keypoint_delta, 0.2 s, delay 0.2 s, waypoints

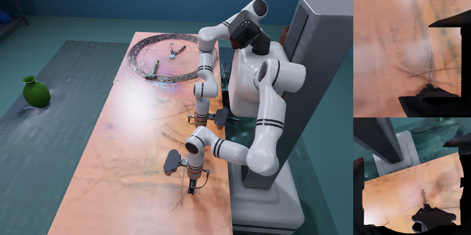R 104 891 701, 0 100 1, -34 1 -94, 2. L 68 914 470, 0 100 0, 28 0 96, 1. Camera 930, 0 71 70, 100 0 0

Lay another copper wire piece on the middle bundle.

R506501493497500496504500504 L499500499501500498503501507
